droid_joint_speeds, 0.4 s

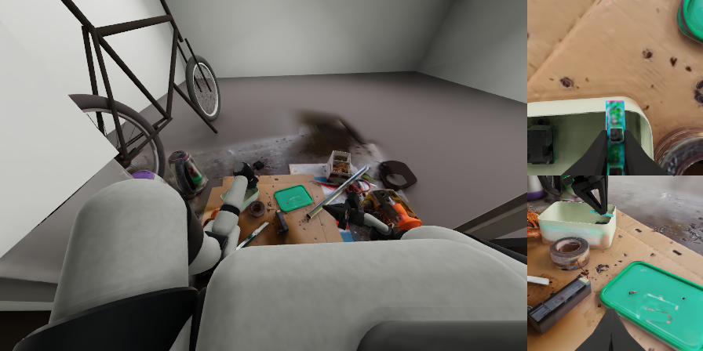R joints 38 80 3 -121 42 -27 -29, 387 -190 166, 58 79 -21, 81 -59 0, 0. L joints -5 3 -13 -95 -55 54 -70, 580 111 97, 26 -30 -92, -74 -67 1, 10. Torso joints 113. Base. Camera 62 58 696, 70 0 -71, -3 -100 -3

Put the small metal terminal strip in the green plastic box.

[0.00, 0.00, 0.00, 0.00, 0.00, 0.00, 0.00, 1.00, -0.04, 0.01, 0.25, 0.29, 0.07, -0.20, 0.13, 1.00, 0.000, 0.000, 0.000, 0.000]
